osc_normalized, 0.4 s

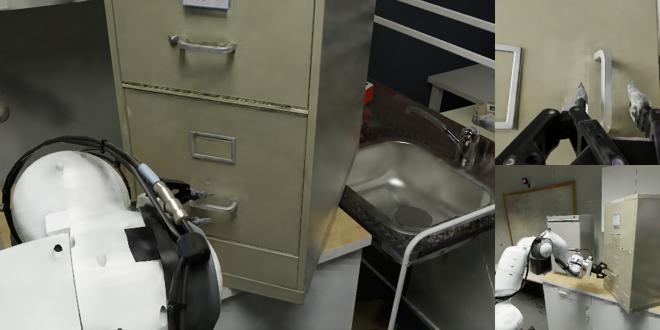R 694 -285 219, 28 -93 -22, -20 17 -97, 44. Camera -130 -9 827, 79 -34 -51, -40 -92 0

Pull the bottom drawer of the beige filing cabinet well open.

[0.001, 0.001, 0.002, 0.000, 0.000, 0.000, 0.99]
